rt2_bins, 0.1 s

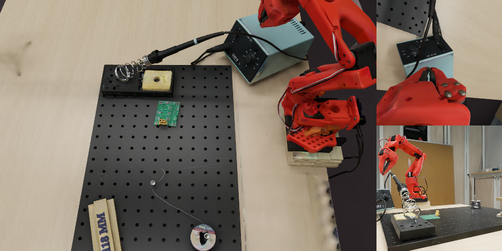R 92 -167 160, 19 -35 -92, 37 -84 40, 0. Camera 192 279 573, 4 -45 -89, -100 -6 -2

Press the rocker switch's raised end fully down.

0 135 119 123 136 135 134 255
